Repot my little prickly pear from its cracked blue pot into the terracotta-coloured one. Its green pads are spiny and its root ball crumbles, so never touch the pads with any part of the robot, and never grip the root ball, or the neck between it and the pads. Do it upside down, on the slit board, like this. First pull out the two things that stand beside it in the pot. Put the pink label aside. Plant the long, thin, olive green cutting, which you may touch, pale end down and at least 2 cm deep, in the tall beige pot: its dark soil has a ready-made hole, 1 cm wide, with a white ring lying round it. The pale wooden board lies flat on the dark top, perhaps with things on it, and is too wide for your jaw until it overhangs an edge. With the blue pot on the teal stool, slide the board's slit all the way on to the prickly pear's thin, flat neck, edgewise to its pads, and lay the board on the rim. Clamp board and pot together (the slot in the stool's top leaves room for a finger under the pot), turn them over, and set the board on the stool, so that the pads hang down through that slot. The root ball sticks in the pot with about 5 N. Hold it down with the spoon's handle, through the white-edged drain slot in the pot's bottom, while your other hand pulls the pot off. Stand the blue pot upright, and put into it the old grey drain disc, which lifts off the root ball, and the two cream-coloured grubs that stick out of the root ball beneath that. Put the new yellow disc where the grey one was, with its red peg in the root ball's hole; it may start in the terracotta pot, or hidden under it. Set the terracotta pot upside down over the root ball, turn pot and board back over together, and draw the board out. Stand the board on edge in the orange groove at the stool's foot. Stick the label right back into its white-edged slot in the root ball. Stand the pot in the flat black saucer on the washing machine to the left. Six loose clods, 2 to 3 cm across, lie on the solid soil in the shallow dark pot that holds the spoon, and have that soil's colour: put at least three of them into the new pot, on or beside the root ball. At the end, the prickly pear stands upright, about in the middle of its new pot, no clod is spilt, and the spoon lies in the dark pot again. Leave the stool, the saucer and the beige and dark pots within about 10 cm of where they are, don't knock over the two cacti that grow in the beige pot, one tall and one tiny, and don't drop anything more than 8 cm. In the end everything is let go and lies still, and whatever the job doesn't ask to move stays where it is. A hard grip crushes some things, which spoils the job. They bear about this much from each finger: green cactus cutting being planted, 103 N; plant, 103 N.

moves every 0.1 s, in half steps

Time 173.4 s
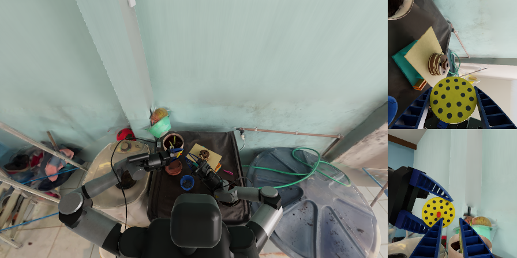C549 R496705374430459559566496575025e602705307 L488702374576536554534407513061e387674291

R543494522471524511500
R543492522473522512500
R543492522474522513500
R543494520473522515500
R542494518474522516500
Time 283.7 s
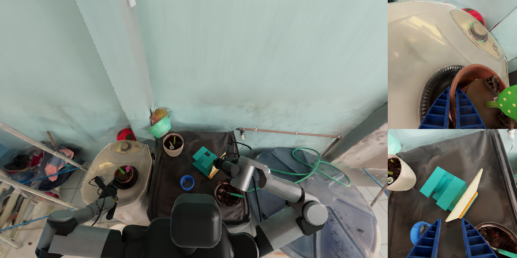C549 R542700358485577562597524494030e611658290 L369764362476548584571449549008e379674268

L497512497507498502493
L497518494
L496514496503498500493
L497508500
L501510499
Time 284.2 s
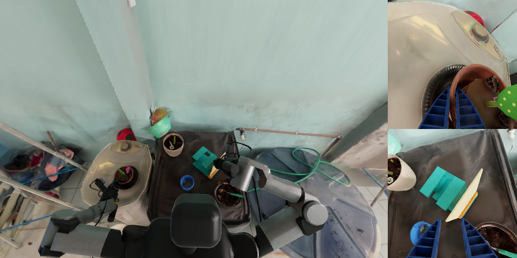C549 R542700358485577562597524494030e611658290 L369768361475546585570447548008e379678269

L500508500
L497508500
L499508501
L500504500
hold
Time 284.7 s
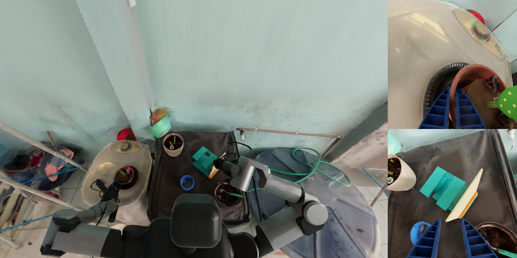C549 R542700358485577562597524494030e611658290 L369770361475546585570447548008e378679270

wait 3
L500502500
L500504500
L500504500500500500514
L497502500500500500512
L499502499500500500509
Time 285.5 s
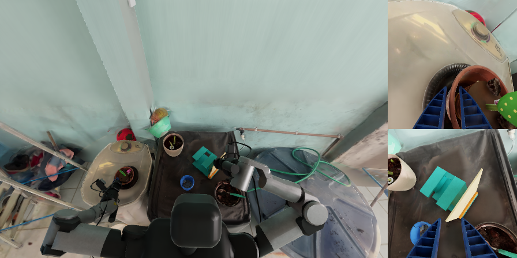C549 R542700358485577562597524494030e611658290 L369769361475545586570447548018e378680270

hold
hold
hold
L505490487
L508476473
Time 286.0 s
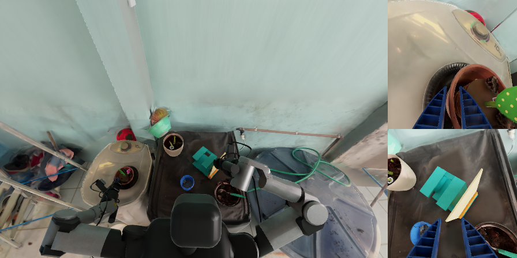C549 R542700358485577562597524494030e611658290 L369768359475545586570447548018e379678269

L508468465
L507466463
L501452443
L498438425
L496462449
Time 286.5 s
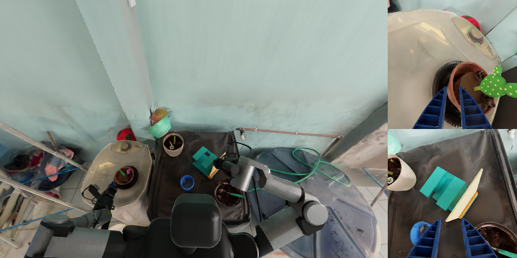C549 R542700358485577562597524494030e611658290 L370757347475545586570447548018e382664262

L499492484
L504500499
hold
hold
hold
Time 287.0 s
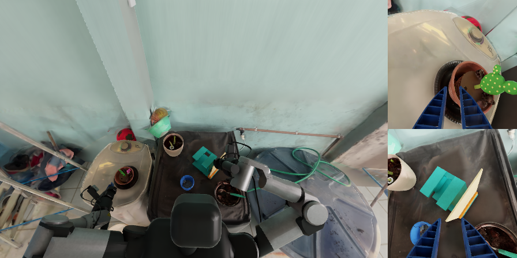C549 R542700358485577562597524494030e611658290 L370756346475545586570447548018e383663262

hold
hold
hold
hold
hold
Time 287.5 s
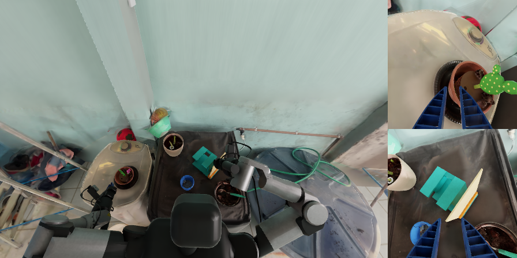C549 R542700358485577562597524494030e611658290 L370756346475545586570447548018e383663262

hold
hold
hold
hold
hold
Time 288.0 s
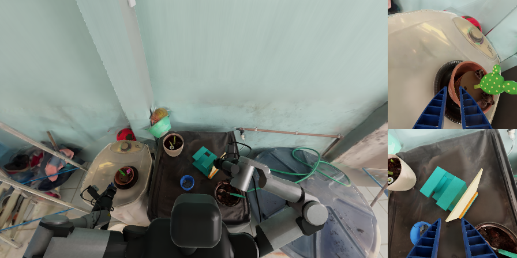C549 R542700358485577562597524494030e611658290 L370756346475545586570447548018e383663262

done
